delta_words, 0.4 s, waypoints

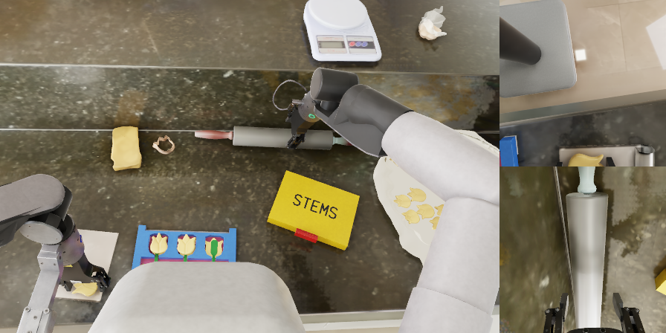R 169 765 638, -17 93 33, -2 34 -94, 57. L -253 830 265, 0 100 -9, -100 1 5, 57. Camera 846, 7 82 57, 100 -9 0

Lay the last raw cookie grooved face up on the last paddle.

R right 0 open 1 L right 1 away 2 tipaway 0 open 1
